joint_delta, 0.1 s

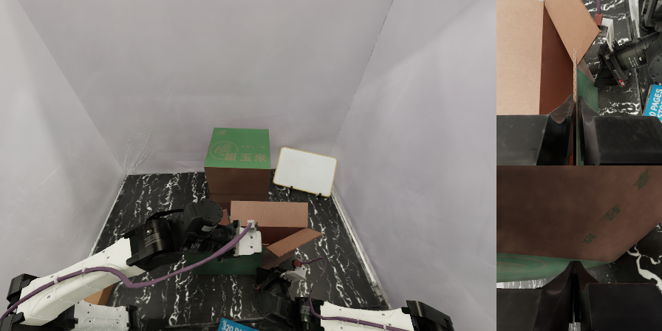R joints 78 51 15 -7 58 87, 171 -107 102, 91 21 -35, -11 -70 -70, 0. L joints -62 80 89 -42 13 28, 160 -58 321, 18 -83 -53, -96 -1 -30, 2. Camera -78 -56 867, 71 0 -71, 2 -100 1

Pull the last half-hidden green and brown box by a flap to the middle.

R500499501497505503500 L495508485522494487498
